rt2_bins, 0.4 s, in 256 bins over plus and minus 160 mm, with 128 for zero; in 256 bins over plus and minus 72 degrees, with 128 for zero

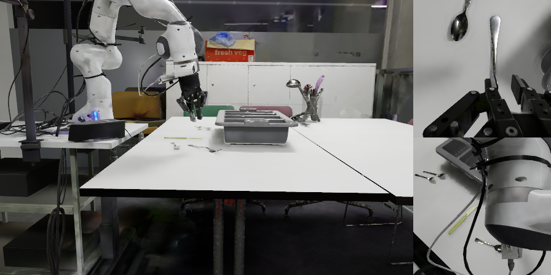R 495 -307 126, 16 15 -98, 72 66 22, 25. Camera 607 -1456 266, -6 98 -18, 100 6 0

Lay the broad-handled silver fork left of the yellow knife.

0 135 129 98 128 128 128 182
